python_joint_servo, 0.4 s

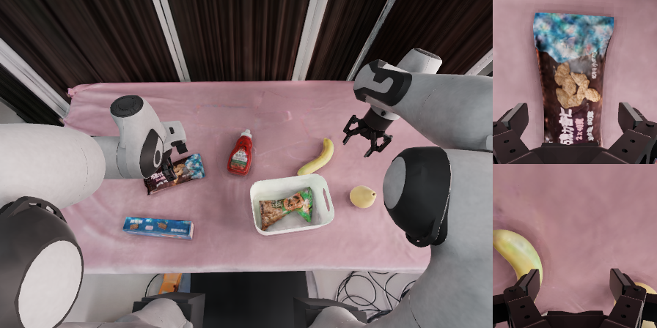R joints -4 32 -10 -104 15 113 -32, 550 -343 87, -31 22 -93, -57 -82 0, 68. L joints 2 8 1 -145 0 152 24, 464 270 89, 0 0 -100, -92 -40 0, 85. Camera 140 -3 874, 39 3 -92, 4 -100 -1
right.servo_j([-0.065, 0.556, -0.179, -1.810, 0.258, 1.979, -0.557])
right.gripper.move(0.068)
left.servo_j([0.028, 0.136, 0.013, -2.523, -0.002, 2.660, 0.423])
left.gripper.move(0.085)

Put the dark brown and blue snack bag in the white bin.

left.servo_j([0.075, 0.234, 0.010, -2.401, -0.078, 2.496, 0.531])
